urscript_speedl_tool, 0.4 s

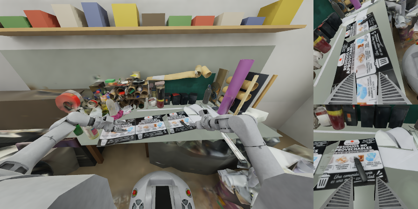R 308 535 562, -8 70 71, 99 -1 12, 51. L -265 537 535, 66 63 41, 12 45 -88, 52. Base. Camera 651, -1 51 86, 100 2 0

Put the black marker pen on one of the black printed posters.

speedl(in_tool([0.000, 0.000, 0.000, 0.00, 0.00, 0.00]), a=5) # right
rq_move(145) # right
speedl(in_tool([0.000, 0.000, 0.000, 0.00, 0.00, 0.00]), a=5) # left
rq_move(145) # left
set_base([0.049, 0.009, 0.002])
